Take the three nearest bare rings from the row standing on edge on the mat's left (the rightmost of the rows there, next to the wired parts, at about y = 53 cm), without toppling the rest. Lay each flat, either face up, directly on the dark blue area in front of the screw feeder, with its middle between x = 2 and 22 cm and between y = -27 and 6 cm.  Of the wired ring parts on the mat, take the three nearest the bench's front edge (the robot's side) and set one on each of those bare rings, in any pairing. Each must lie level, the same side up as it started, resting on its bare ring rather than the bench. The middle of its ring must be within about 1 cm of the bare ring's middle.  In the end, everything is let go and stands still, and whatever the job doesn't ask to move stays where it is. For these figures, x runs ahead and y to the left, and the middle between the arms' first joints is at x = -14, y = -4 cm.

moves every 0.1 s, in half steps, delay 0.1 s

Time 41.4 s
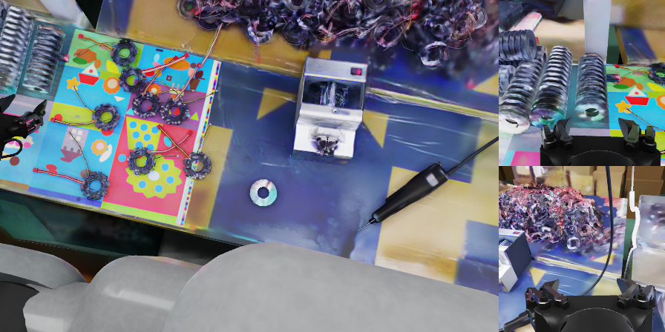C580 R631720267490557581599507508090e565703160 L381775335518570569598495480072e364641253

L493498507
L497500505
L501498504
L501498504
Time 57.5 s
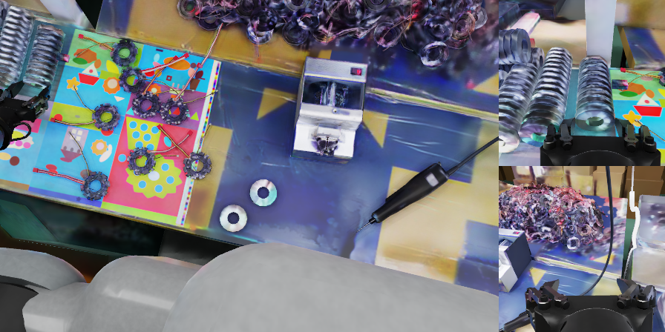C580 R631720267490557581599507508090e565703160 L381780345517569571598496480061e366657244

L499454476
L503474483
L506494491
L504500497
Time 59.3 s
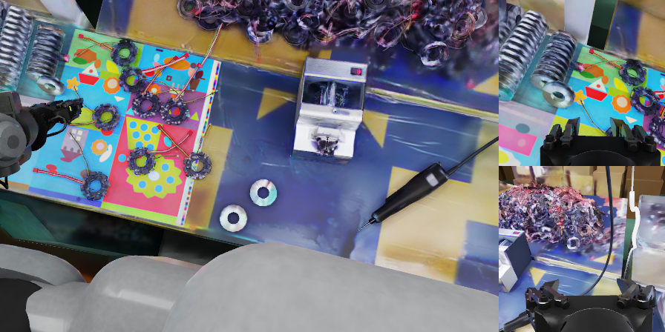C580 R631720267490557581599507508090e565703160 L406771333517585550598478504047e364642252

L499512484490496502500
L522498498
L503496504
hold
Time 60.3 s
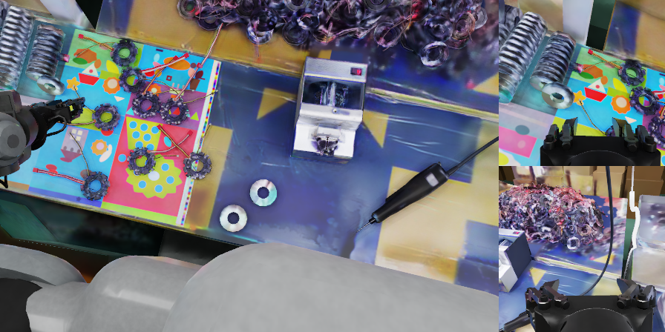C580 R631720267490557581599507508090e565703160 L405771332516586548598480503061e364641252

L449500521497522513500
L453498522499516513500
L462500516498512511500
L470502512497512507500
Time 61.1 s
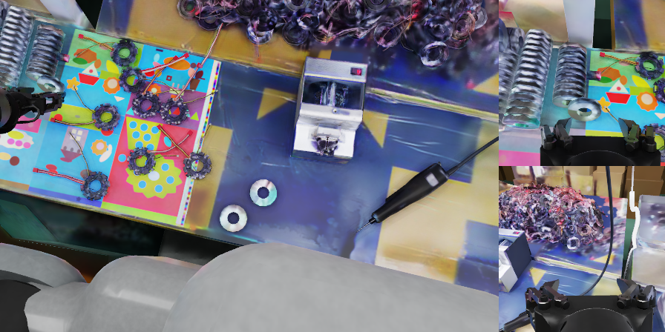C580 R631720267490557581599507508090e565703160 L392771338514590542598492484072e364640254

L487500507500504502500
L489500504500504502500
L489500504498504502500
L489500504498504502500
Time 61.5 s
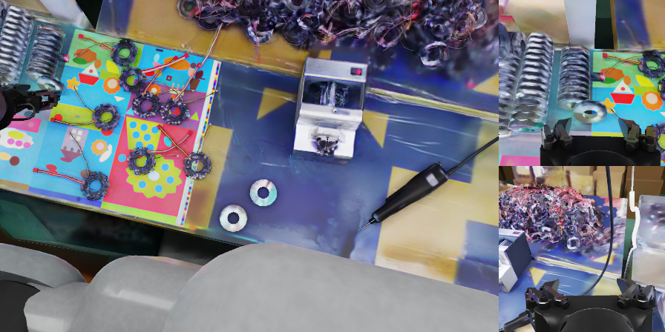C580 R631720267490557581599507508090e565703160 L390770339514590541598494481072e364640253

L489500506500502502500
L492500502
L496502501
L498502500
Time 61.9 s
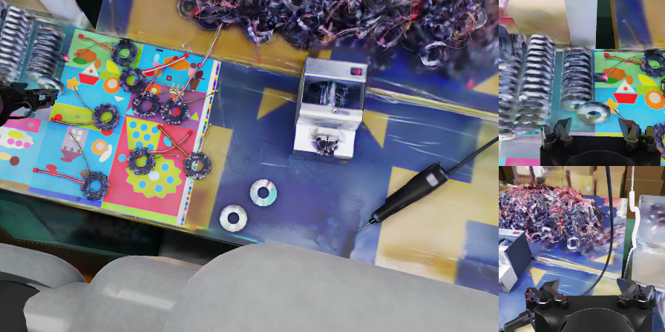C580 R631720267490557581599507508090e565703160 L388770340514590541598494479072e364641253

hold
hold
hold
L499510504
L500522510
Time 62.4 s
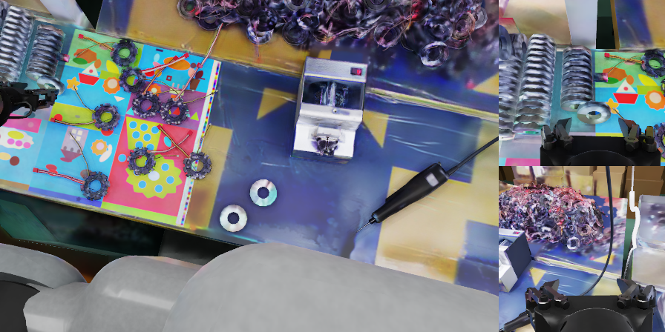C580 R631720267490557581599507508090e565703160 L388771340514590541598495479072e365643252

L504530518
L502534522502498502500
L502528520
L503522514
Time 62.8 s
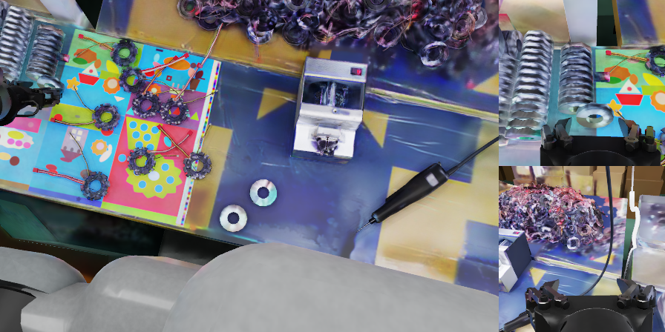C580 R631720267490557581599507508090e565703160 L389777343513590541598496479072e366655248

L500512510
L499506504
L498502500500500500474
L500502500500500500474
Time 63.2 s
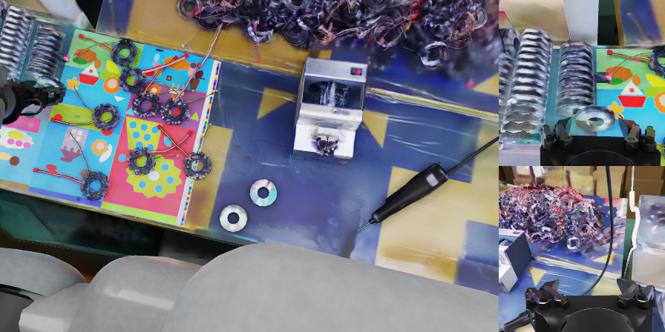C580 R631720267490557581599507508090e565703160 L389779344513590542598496480069e367659248

L500502500500500500482
L500502500498500500487e500494508
L500502500498500500487e500494508
L500502498500500500487
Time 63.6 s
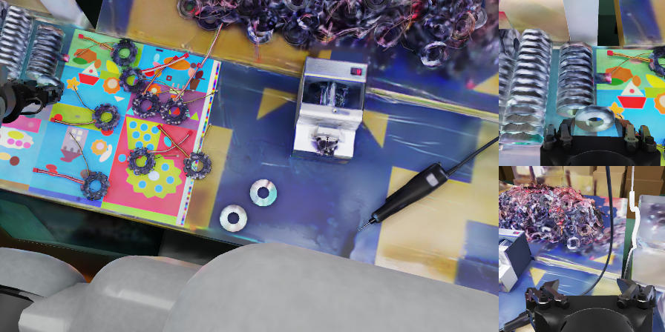C580 R631720267490557581599507508090e565703160 L389779345513590541598496480061e367659248

L499500496
L499500494
L499500494
L499498496
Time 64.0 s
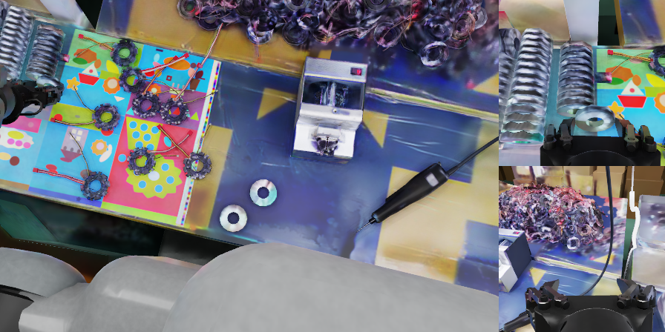C580 R631720267490557581599507508090e565703160 L389779344513590542598496480061e367658248

L499498496
L499498496
L501496496
L501496494
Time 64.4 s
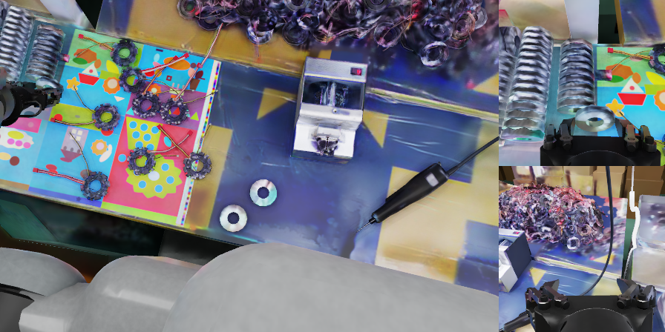C580 R631720267490557581599507508090e565703160 L389779343513590541598496480061e367657248

L501486494e493464514
L499474494e491450518
L498462490
L499458486
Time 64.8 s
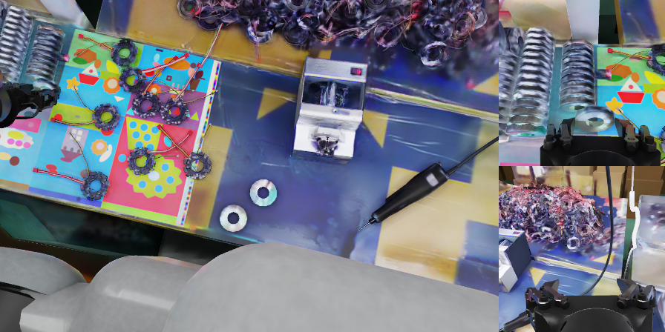C580 R631720267490557581599507508090e565703160 L388776341513590541598496480061e365650250

L500472492
L502490498
hold
hold
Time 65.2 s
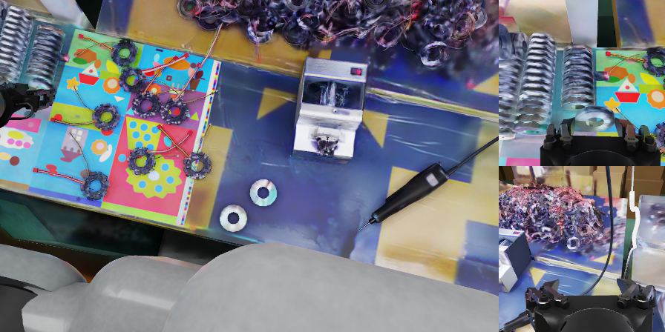C580 R631720267490557581599507508090e565703160 L388771340513590541598496479061e364642253

hold
L501498504
L501498504
hold
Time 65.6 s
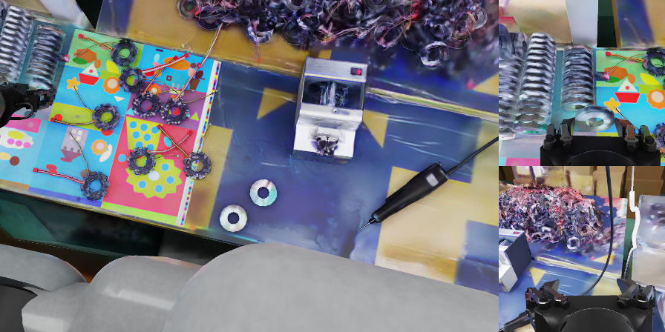C580 R631720267490557581599507508090e565703160 L388771340513590541598496480061e364642253

hold
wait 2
L509498496498496498490
L519496492493494497490
L542492487488490492490
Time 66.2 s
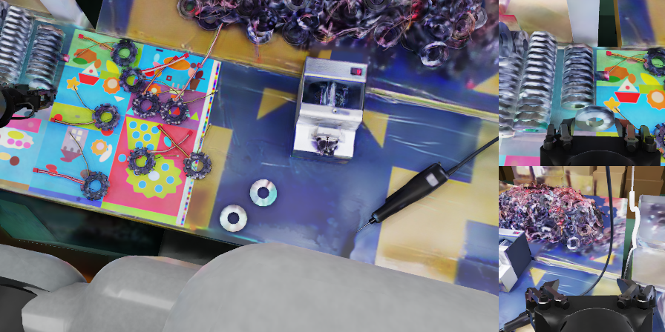C580 R631720267490557581599507508090e565703160 L389771339512591540598495482061e365642253

L558488486486484491490
L572488483483482489490
L576488482481484490490
L576492484481482490490
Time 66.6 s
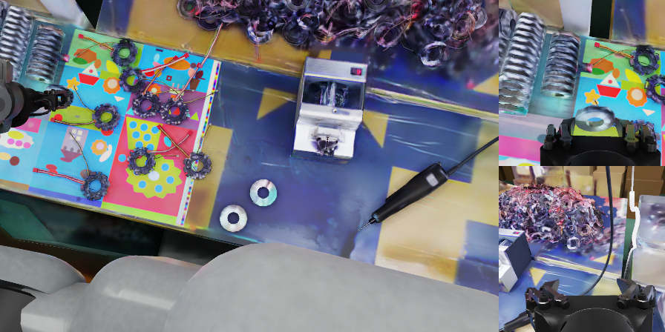C580 R631720267490557581599507508090e565703160 L400770334513595530599488495061e365647252

L577494486483482487490
L578498484483482487490e514546507
L572498485483482489490e513538516
L574500481481482490490
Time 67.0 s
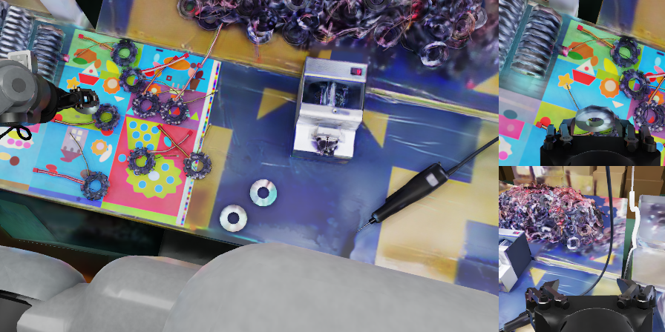C580 R631720267490557581599507508090e565703160 L415769330517597519598481511061e367658251

L573502479481482490490
L574502481481482490490
L572502481481482490490e520530527
L572502483481482490490e519524531
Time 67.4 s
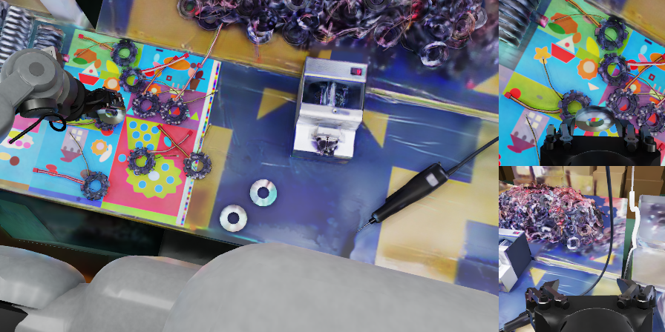C580 R631720267490557581599507508090e565703160 L431769325522597508593477527061e372668254

L566502482482482491490
L572504481481480490490
L569504480481480490490
L568504482481480490490
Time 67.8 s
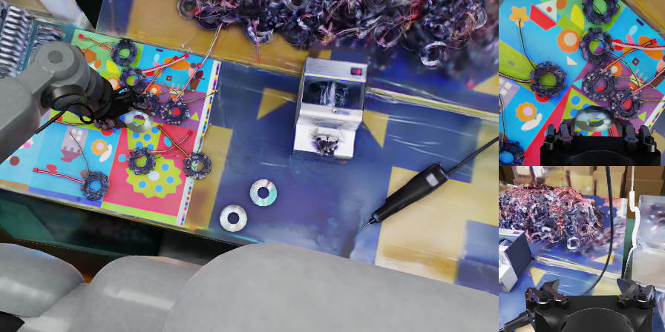C580 R631720267490557581599507508090e565703160 L445769320529596497587475543061e377675258

L567504480482482491490
L569504480482482491490e528530519
L569504480481480490490e528530517
L565504480480480490490
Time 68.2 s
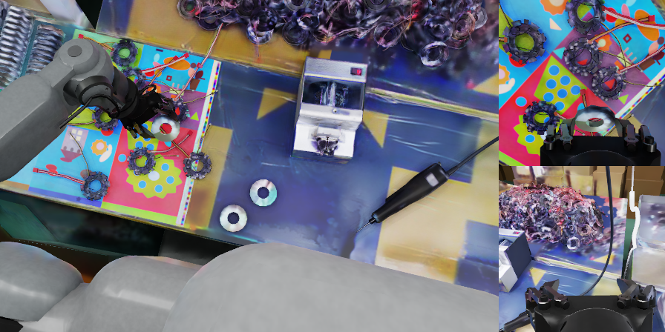C580 R631720267490557581599507508090e565703160 L460769316536593489578476558061e383683261

L567504480480480490490
L568504482482480491490
L567504478482480491490
L569504478480480490490
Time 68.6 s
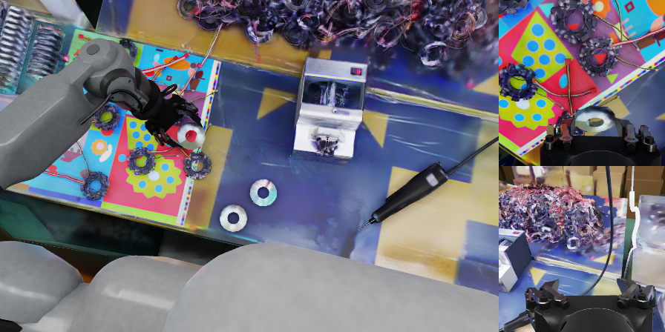C580 R631720267490557581599507508090e565703160 L475769311545588482567480571061e389690262

L569506478480482490490e545546491
L567510480480480490490e550550484
L565516480480480490490
L557522480480480492490
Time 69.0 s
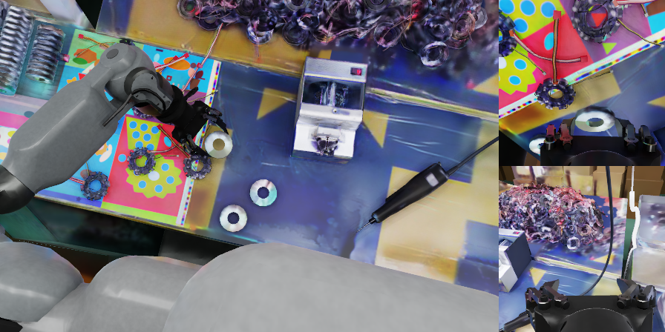C580 R631720267490557581599507508090e565703160 L490770307554581477556487582061e398699261

L552524483484482493490
L538520486489488494490e541536473
L526520488489490496490e541534473
L523520493491490496490
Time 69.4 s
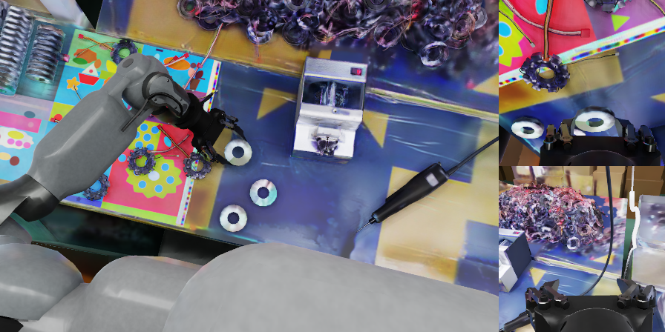C580 R631720267490557581599507508090e565703160 L500773305560576474547493588061e405705258

L515522495493492497490
L513518495495494497490
L509514494495496497490e527518482
L505508497e525518483
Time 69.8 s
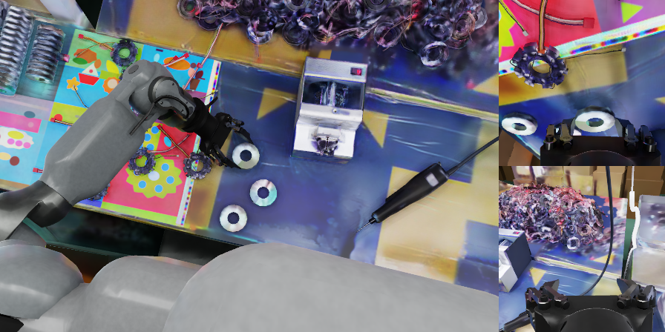C580 R631720267490557581599507508090e565703160 L503776304563573474543496590061e410708256

L504508499
L500510500
L500512500498498500490
L502512500
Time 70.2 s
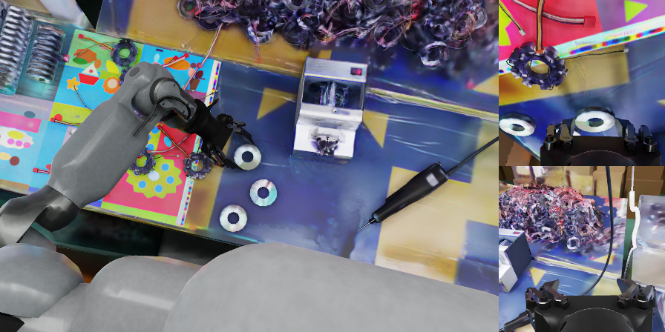C580 R631720267490557581599507508090e565703160 L504778303563573474542497591061e413710254

L502512500e516510490
L502510500e516510489
L502506498498498500514
L498504498498498500513
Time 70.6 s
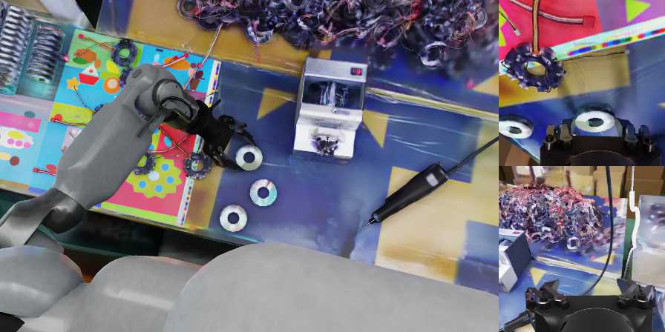C580 R631720267490557581599507508090e565703160 L505780303564573473541497591061e415712253

L498502500500498500510
hold
hold
hold
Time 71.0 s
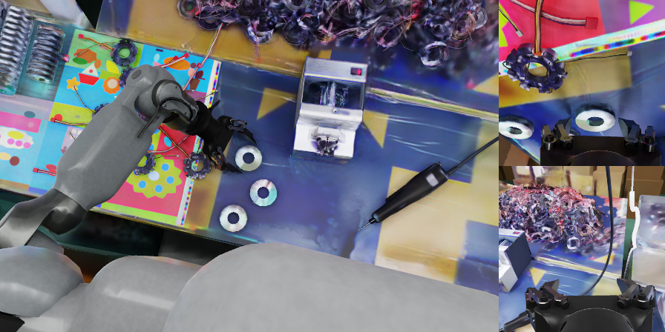C580 R631720267490557581599507508090e565703160 L504780303564572474541497591072e415712252

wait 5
L498490500
L496480499500502502500
L484464499506506507500
L475452499508510511500
L458458496513516516500
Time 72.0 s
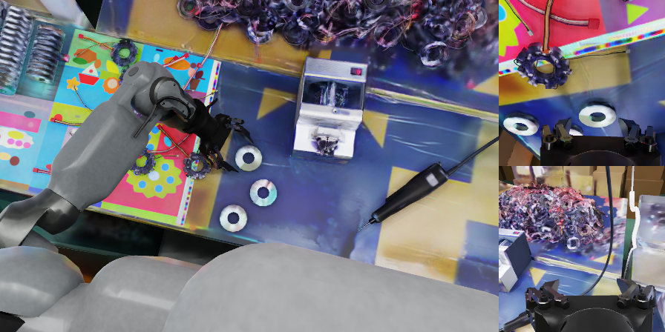C580 R631720267490557581599507508090e565703160 L502775303560575474543497590072e412710252

L448468494516518519500
L437482493517518521505
L437494491515518521505e441456522
L461500490507512513500e450460527
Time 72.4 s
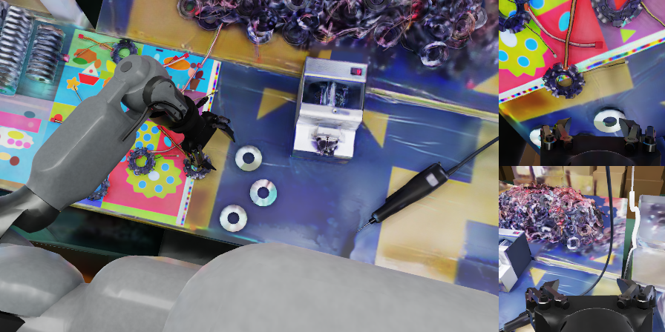C580 R631720267490557581599507508090e565703160 L490771302546586476553495584075e405706254

L467500497508510511500
L465502497509510512500
L464500495506510511500
L474500493506508509500e469468519
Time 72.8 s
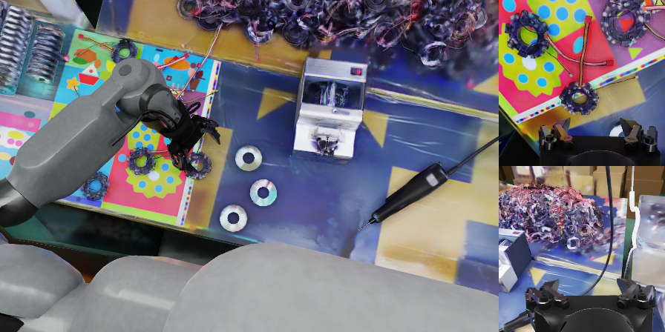C580 R631720267490557581599507508090e565703160 L482772301536591479560495580077e397699257

L476500495506506507500e468464523
L481500496503506505500
L487500497503504505500
L489500498503504504500
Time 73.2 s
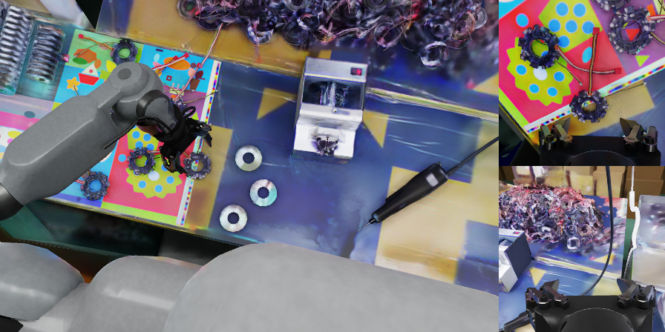C580 R631720267490557581599507508090e565703160 L477772300531593480563496578077e392694260

L489498498503504504500e485478517
L489500498e484476520
L490500500503504504500
L491500498
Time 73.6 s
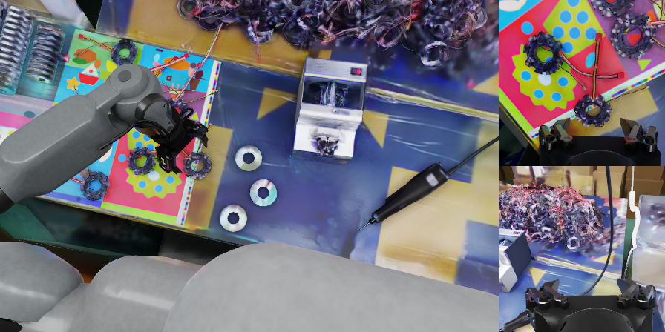C580 R631720267490557581599507508090e565703160 L475772300528594482565496576077e390691261

L496500499
hold
Le496492511
Le496492511
